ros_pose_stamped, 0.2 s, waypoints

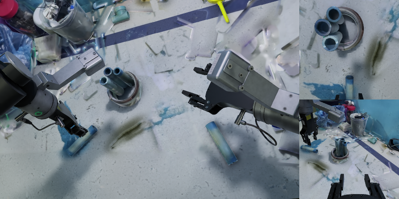R 320 -176 159, 54 76 -37, 82 -58 -1, 44. L 306 140 85, -8 11 -99, -82 -57 0, 41. Camera 126 -244 685, 31 28 -91, -10 -94 -33
right_pose: {position: {x: 0.3205, y: -0.1765, z: 0.1588}, orientation: {x: -0.737, y: -0.379, z: -0.496, w: 0.259}}
right_gripper: {position: 0.0435}
left_pose: {position: {x: 0.3056, y: 0.1395, z: 0.0847}, orientation: {x: -0.884, y: 0.463, z: 0.060, w: 0.030}}
left_gripper: {position: 0.0413}

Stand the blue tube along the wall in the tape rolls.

right_pose: {position: {x: 0.3195, y: -0.1767, z: 0.1590}, orientation: {x: -0.736, y: -0.381, z: -0.496, w: 0.260}}
right_gripper: {position: 0.0437}
left_pose: {position: {x: 0.3003, y: 0.1444, z: 0.0597}, orientation: {x: -0.884, y: 0.463, z: 0.061, w: 0.031}}
left_gripper: {position: 0.0415}
